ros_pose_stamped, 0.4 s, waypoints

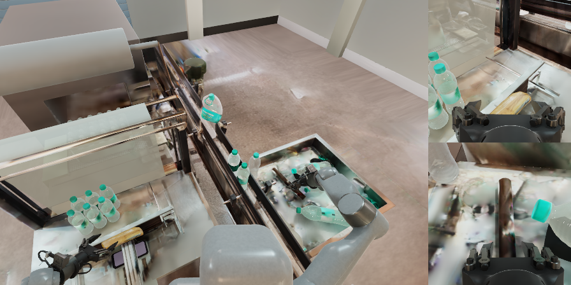R 641 -445 109, 42 27 -87, 55 -84 0, 53. L 293 461 254, 75 -29 -60, -37 -93 0, 89. Camera -73 16 1231, 69 -1 -72, -2 -100 0
right_pose: {position: {x: 0.6409, y: -0.4452, z: 0.1092}, orientation: {x: -0.926, y: -0.276, z: -0.247, w: 0.075}}
right_gripper: {position: 0.0527}
left_pose: {position: {x: 0.2929, y: 0.4610, z: 0.2539}, orientation: {x: 0.878, y: -0.167, z: 0.441, w: 0.083}}
left_gripper: {position: 0.0894}

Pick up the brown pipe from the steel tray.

right_pose: {position: {x: 0.6412, y: -0.4453, z: 0.1096}, orientation: {x: -0.926, y: -0.275, z: -0.248, w: 0.075}}
right_gripper: {position: 0.0125}
